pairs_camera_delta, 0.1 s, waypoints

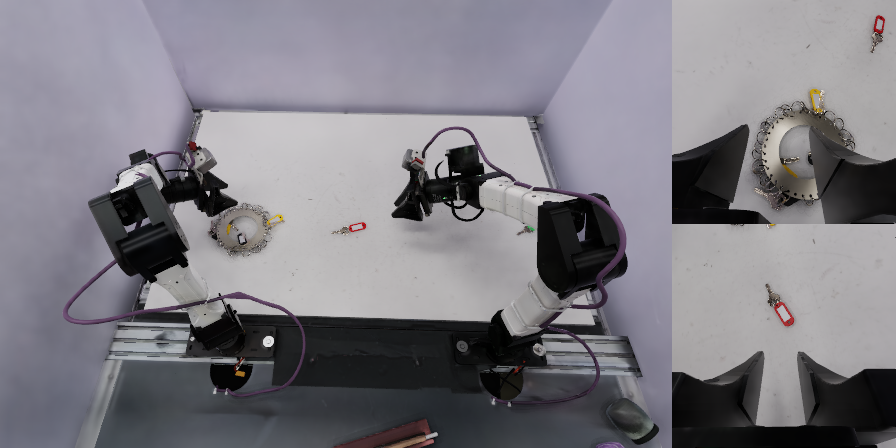R 152 -42 906, -88 10 47, 25 -75 62, 36. L -279 -81 932, 77 -22 59, 56 69 -47, 65. Camera 880, -2 -51 -86

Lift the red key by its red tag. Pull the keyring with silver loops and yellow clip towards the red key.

R: position x=-53 y=+2 z=+14 rotation rx=+5.0 ry=-8.4 rz=-17.7 grip=-1 | L: position x=-10 y=+2 z=+16 rotation rx=+1.0 ry=+3.5 rz=+4.0 grip=-1
